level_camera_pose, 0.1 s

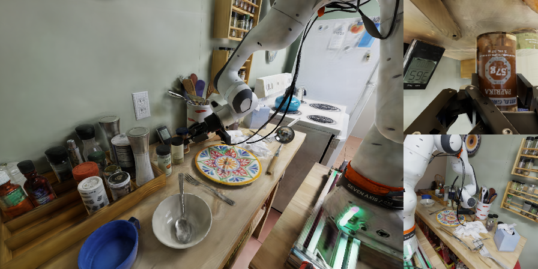R -60 332 593, -85 47 -25, 27 -3 -96, 48. Camera 408, 2 46 89, 100 -4 0
R485583398415547475527497404048

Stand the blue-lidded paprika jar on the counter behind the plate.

R485587398414545476526500404008
